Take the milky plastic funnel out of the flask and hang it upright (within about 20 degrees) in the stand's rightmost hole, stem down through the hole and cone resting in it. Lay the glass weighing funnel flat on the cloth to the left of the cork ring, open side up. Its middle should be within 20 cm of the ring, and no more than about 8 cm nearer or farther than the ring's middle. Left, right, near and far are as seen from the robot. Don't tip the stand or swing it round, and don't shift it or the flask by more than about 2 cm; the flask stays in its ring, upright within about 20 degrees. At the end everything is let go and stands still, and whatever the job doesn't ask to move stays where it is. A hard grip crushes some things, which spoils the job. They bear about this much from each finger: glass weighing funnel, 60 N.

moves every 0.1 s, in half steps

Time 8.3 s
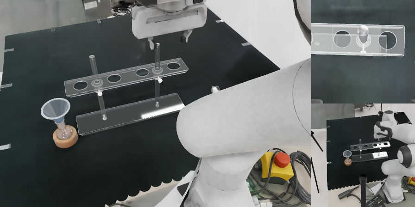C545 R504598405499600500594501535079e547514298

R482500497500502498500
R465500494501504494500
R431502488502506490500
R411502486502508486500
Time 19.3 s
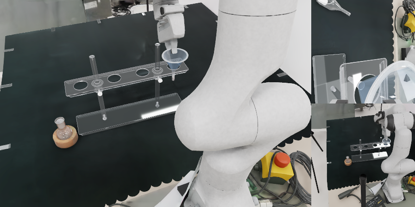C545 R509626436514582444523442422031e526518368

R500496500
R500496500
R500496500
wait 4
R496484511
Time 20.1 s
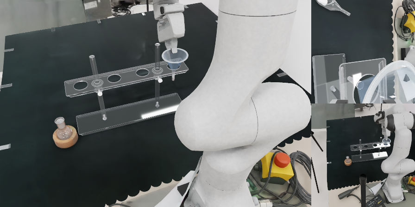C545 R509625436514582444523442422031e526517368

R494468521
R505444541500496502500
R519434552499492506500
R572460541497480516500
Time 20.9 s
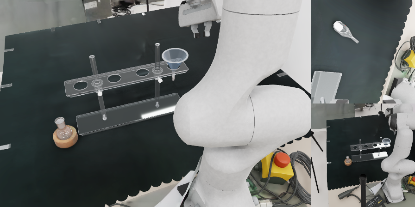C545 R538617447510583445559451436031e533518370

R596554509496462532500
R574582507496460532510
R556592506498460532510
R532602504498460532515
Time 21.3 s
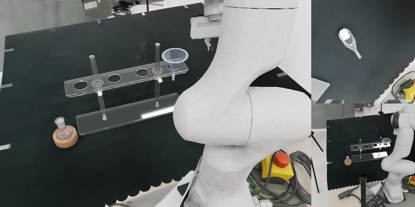C545 R551631447506583445582464455040e538522376

R520612503498460532508
R514620502496462532514
R511622504496462532509
R509606506497466530512
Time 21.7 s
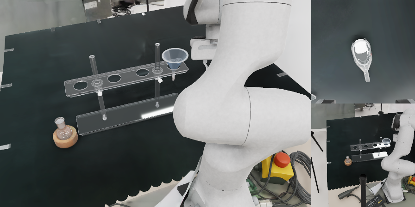C545 R555655447503583444597485482054e541532387

R509592506499470528507
R505562505499480518508
R504544503500488512500
R501518504501492506500
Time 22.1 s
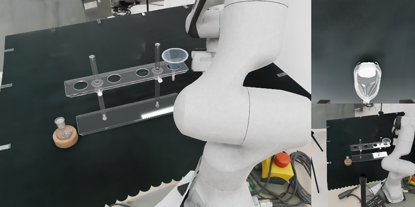C545 R556669448500582443600499498061e545541394

R500504502
hold
hold
hold
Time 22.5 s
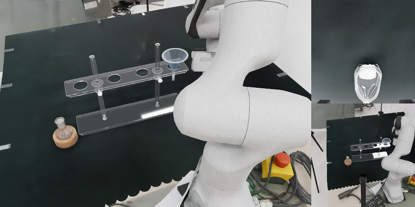C545 R556670448500583444600500500061e545541394

hold
hold
hold
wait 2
R503514492500502500496
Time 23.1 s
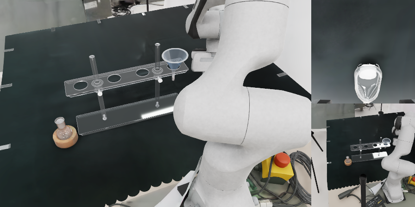C545 R556670448500583444600500500061e545541394

R506530487
R505540481500500500495
R501538482
R499526484500500500496
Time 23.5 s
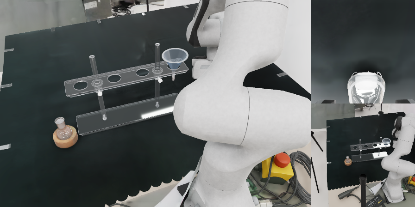C545 R557677444499583444600500499054e546543395

R500522486
R501514492
R502506498
hold
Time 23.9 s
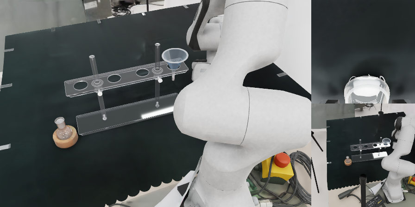C545 R557679442499583444600500499048e546544396

hold
hold
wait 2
R498502500500500500495
R500502500500500500495
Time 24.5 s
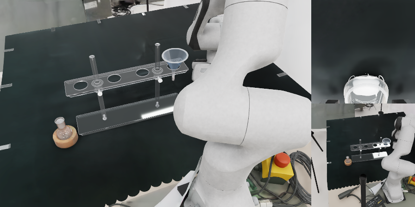C545 R557679443499583444600500499043e546544396

R500502500500500500495
R500502500500500500495
R500500500500500500495
R500500500500500500495
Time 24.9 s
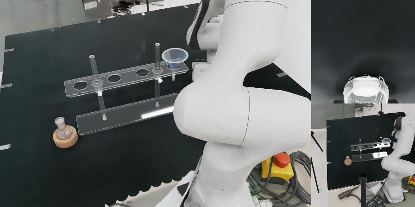C545 R557679443499583444600500499035e546544396

R500500500500500500495
R500500500500500500495
R500480500500500500495
R500460500500500500507
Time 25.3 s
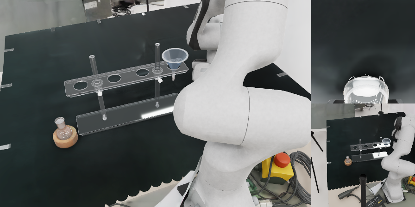C545 R557677443499583444600500499034e546542395

R499420492500498500500
R497396483500496500500
R496378475500494500500
R497372473500492500500
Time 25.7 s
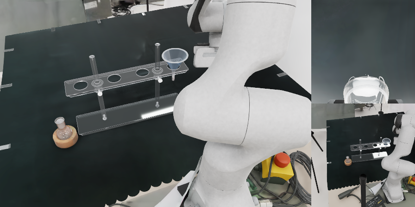C545 R556656440501583444600501502034e544529384

R497372471498492498500
R497370471498492498500
R486374467500490500500
R476376461500490500500
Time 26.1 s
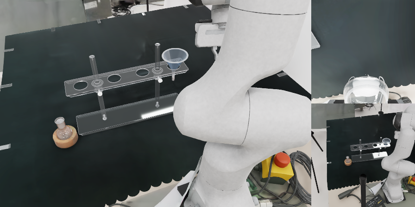C545 R555629435504583444600501508034e540517367

R454390451500486500500
R436400446500484498500
R417424441500482498500
R406438435500480498500
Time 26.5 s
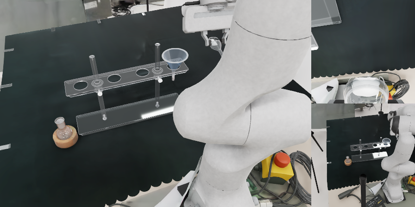C545 R543611426510583445598500519034e536510350

R396462435500480500500
R391476436500480498500
R390490436500480498500
R387494437500480498500
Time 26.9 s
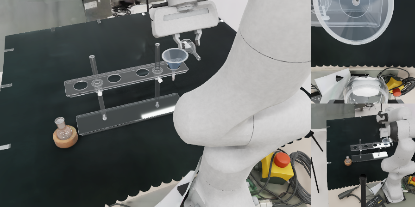C545 R517605411520583447593500536034e531508335

R387492437500480500500
R389490438500480500500
R389492438500482500500
R387494437500482498500
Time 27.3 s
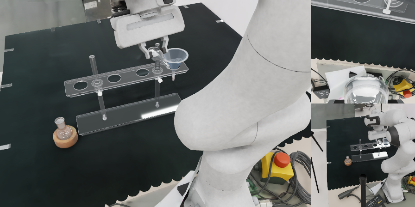C545 R496604400527583450588501548034e529507330

R389492440500480498500
R387490441500480498500
R387492441500482500500
R386494443498482500500
